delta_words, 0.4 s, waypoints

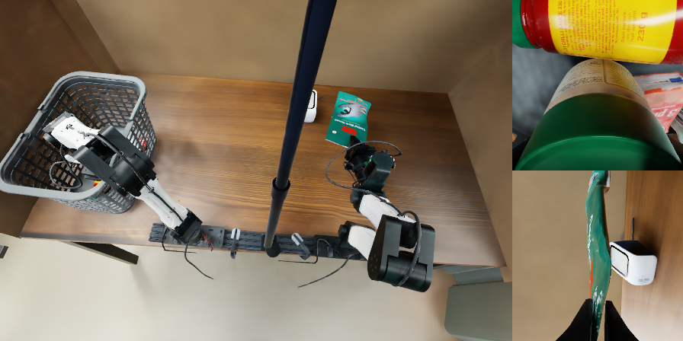R 345 706 493, -3 18 98, -6 98 -18, 10. L -461 769 387, 2 100 -1, 23 1 97, 66. Camera 881, 2 88 47, 100 -2 0

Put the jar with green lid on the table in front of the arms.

R right 0 close 10 L left 7 up 171 away 39 tipaway 15 cw 13 tipleft 16 close 41
